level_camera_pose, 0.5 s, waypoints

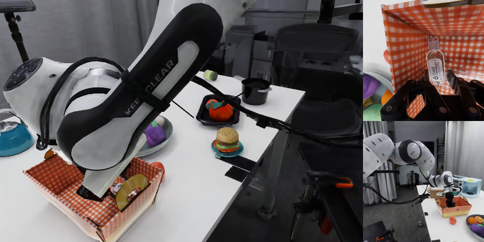R -160 430 438, 20 94 29, -54 35 -77, 42. Camera 458, -1 49 87, 100 3 0
R460607360520594529446535423042

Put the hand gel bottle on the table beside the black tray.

R459608360521593529446536424002
